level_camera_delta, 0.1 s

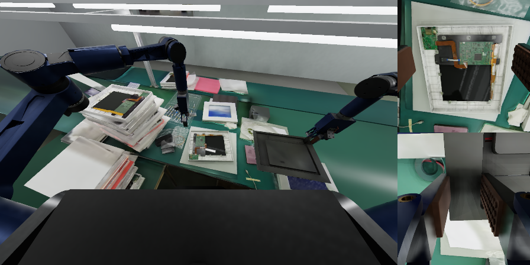R 602 508 343, 0 100 -1, -98 0 21, 25. L -72 452 447, 1 100 0, 2 0 100, 74. Base. Camera 721, 0 78 62, 100 1 0

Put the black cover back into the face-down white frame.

R491497505501499500475 L500500500500500500501 B500500501
